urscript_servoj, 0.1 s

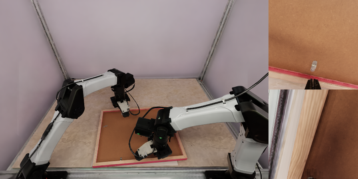R joints 72 104 68 -54 0 -38, 99 -102 35, -1 -2 -100, 94 34 -1, 0. L joints -41 142 130 -79 0 116, 364 86 49, 0 0 -100, -39 92 1, 0. Camera -174 3 649, 77 0 -64, 0 -100 -1
servoj([1.2515, 1.8147, 1.1806, -0.9483, 0.0040, -0.6691]) # right
rq_move(255) # right
servoj([-0.7112, 2.4783, 2.2776, -1.3731, -0.0039, 2.0329]) # left
rq_move(255) # left

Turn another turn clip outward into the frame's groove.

servoj([1.2425, 1.8165, 1.1428, -0.9129, 0.0026, -0.6697]) # right
servoj([-0.7123, 2.5021, 2.2231, -1.3094, -0.0041, 2.0330]) # left
